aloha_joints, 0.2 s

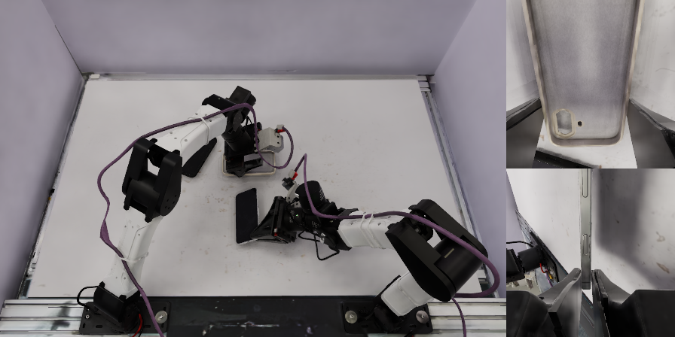R joints 39 90 28 22 -30 61, 191 -5 46, 21 81 -55, -2 -56 -83, 8. L joints -30 137 117 -58 18 57, 416 38 26, 2 -36 -93, -100 -2 -1, 75. Camera -153 1 944, 51 0 -86, 0 -100 -1
[-0.517, 2.385, 2.038, -1.011, 0.316, 0.996, 0.88, 0.679, 1.568, 0.494, 0.387, -0.515, 1.063, 0.09]

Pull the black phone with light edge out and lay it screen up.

[-0.521, 2.410, 2.054, -1.050, 0.305, 0.995, 0.41, 0.673, 1.606, 0.515, 0.419, -0.512, 1.047, 0.00]
